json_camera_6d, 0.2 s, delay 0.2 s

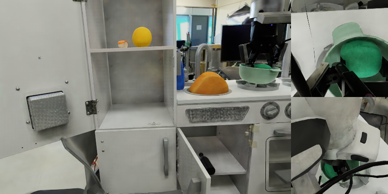R 378 -79 634, 5 97 24, -100 4 3, 54. Camera 422, -5 -97 -25
{"arm": {"position": [0.378, -0.079, 0.634], "rotation": [-0.024, 0.241, -0.970, -0.999, 0.039, 0.034], "gripper": 0.054}}

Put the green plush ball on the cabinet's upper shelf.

{"arm": {"position": [0.376, -0.148, 0.617], "rotation": [-0.018, 0.240, -0.971, -0.999, 0.044, 0.030], "gripper": 0.013}}
